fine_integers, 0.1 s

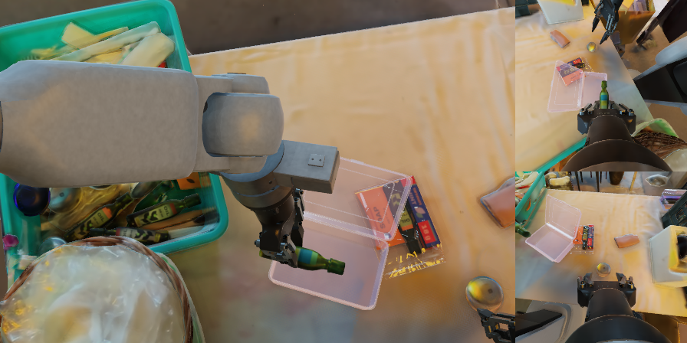R 251 -321 55, 43 7 -90, 17 -99 0, 73. L 336 -31 119, -23 -22 -95, -93 35 14, 28. Camera 116 42 975, 37 -4 -93, -10 -100 0
25146,-32138,5454,-30161,-2606,-6971,7321,33601,-3091,11921,16246,-23090,752,2775

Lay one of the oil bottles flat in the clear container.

25148,-32146,5448,-30167,-2605,-6961,7390,32616,-5625,9219,15943,-23298,692,0
